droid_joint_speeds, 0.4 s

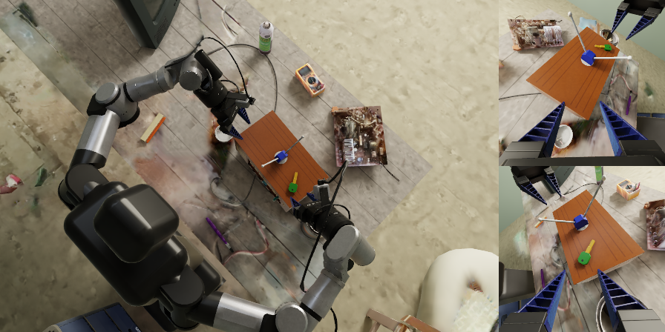R joints -73 -80 59 -69 41 -77 39, 450 -247 220, 14 73 -67, 83 -45 -33, 63. L joints -72 51 -37 -73 107 75 116, 486 48 219, 10 -74 -67, -88 -38 29, 70. Camera 210 -256 1451, 15 16 -97, 70 -71 -1

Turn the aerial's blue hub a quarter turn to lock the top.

[-0.36, 0.55, 0.43, 1.04, -0.45, -0.53, -0.93, 0.40, -0.03, 0.20, 0.11, 0.00, 0.15, 0.20, 0.04, 0.33]
